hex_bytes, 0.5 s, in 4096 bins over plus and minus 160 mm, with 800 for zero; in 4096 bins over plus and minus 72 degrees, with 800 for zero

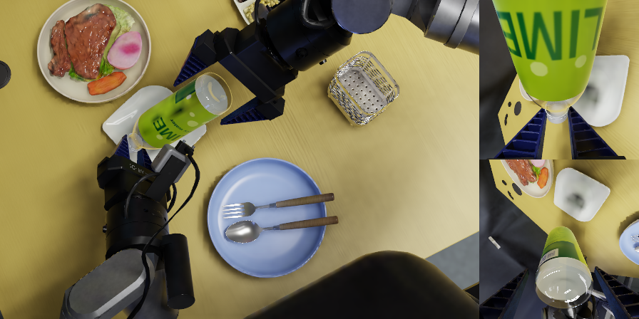R -52 785 227, -72 66 -22, 68 58 -45, 93. L -173 898 186, -13 54 83, 70 64 -31, 29. Camera 1008, 0 98 18, 100 0 0

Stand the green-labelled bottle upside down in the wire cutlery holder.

84D8118068047D6804B19800800800800800800FFF
